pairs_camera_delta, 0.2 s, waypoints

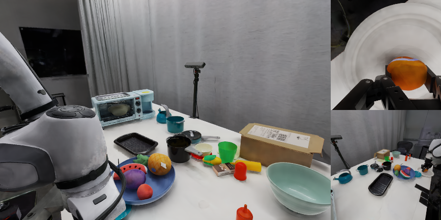R -139 329 367, 5 96 29, 2 -29 96, 47. Camera 440, -5 -95 -29

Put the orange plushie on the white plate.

position x=-2 y=-1 z=-1 rotation rx=+0.0 ry=+0.1 rz=-0.1 grip=-40
